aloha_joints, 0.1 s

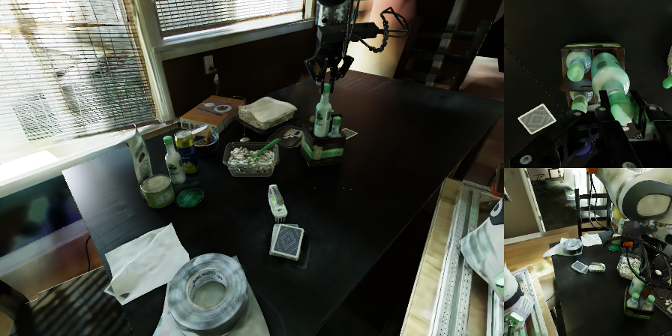R joints -6 5 -18 -127 0 131 24, 485 -220 264, -3 -1 -100, 73 68 -3, 25. Camera 186 498 531, 52 -62 -59, -78 -62 -4
[-0.103, 0.095, -0.319, -2.220, 0.004, 2.291, 0.422, 0.29]

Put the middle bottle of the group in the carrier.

[-0.113, 0.100, -0.320, -2.259, 0.039, 2.364, 0.375, 0.00]
